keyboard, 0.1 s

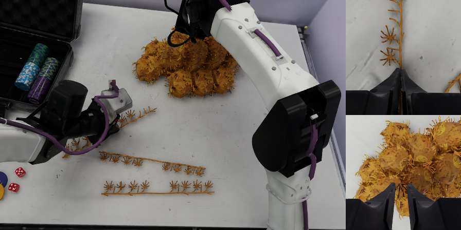R 117 534 544, 15 68 72, 97 3 -23, 18. L -56 694 332, 69 57 45, 56 -1 -83, 3. Camera 717, 11 87 48, 99 -13 0

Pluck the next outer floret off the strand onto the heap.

R> a1 f8 w2 q1 l1 x14 L> x3
